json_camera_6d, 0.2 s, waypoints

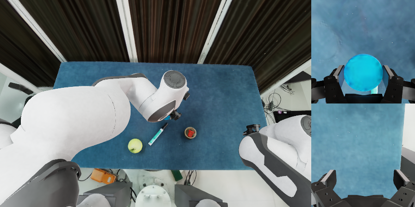R 396 180 723, -1 36 93, -2 93 -36, 85. L 53 45 812, -2 36 93, 76 61 -23, 54. Camera 869, 0 -36 -93
{"right": {"position": [0.396, 0.180, 0.723], "rotation": [1.000, 0.017, 0.001, -0.015, 0.931, -0.364], "gripper": 0.085}, "left": {"position": [0.053, 0.045, 0.812], "rotation": [0.652, -0.703, 0.285, 0.758, 0.612, -0.226], "gripper": 0.054}}

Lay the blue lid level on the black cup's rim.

{"right": {"position": [0.396, 0.180, 0.723], "rotation": [1.000, 0.014, 0.001, -0.013, 0.932, -0.363], "gripper": 0.085}, "left": {"position": [0.124, 0.090, 0.794], "rotation": [0.670, -0.690, 0.274, 0.742, 0.625, -0.243], "gripper": 0.015}}
